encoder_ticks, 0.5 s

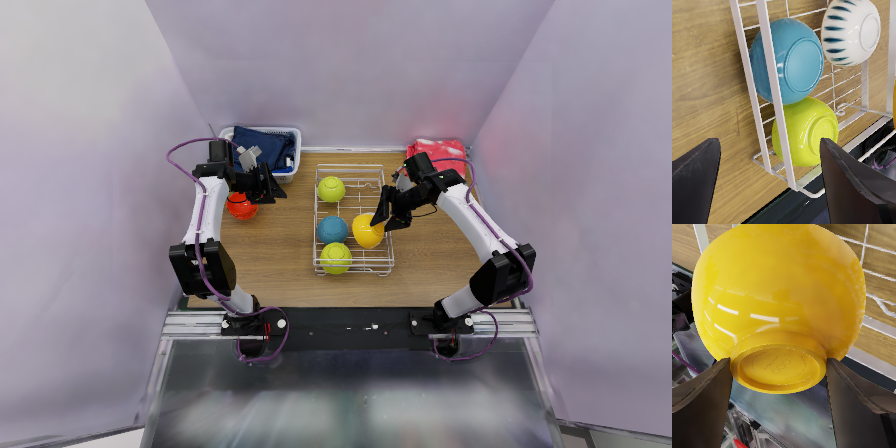R joints 21 88 84 -64 -32 30, 252 -96 220, 10 60 -79, -2 -79 -61, 52. L joints 6 92 87 -57 44 -7, 346 222 234, 40 -65 -64, -12 -73 67, 56. Camera -165 49 952, 49 -1 -87, -1 -100 1
2284,3048,2998,1319,1689,2387,52,2121,3091,3034,1394,2554,1964,56

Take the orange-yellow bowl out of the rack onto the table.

2204,2980,2778,1749,1425,2591,11,2077,3066,2902,1666,2824,1669,56
